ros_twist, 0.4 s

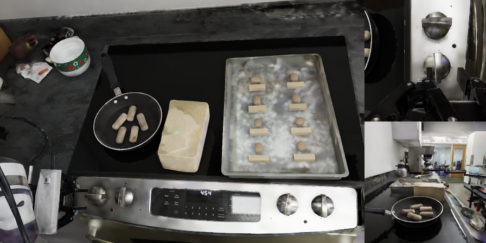R 331 249 41, 43 -36 -83, -89 -1 -46, 40. Camera -4 -208 872, 56 22 -80, 14 -98 -17

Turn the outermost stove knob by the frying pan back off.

twist: {linear: {x: -0.002, y: 0.000, z: -0.002}, angular: {x: 0.00, y: 0.00, z: 0.00}}
gripper: {position: 0.040}
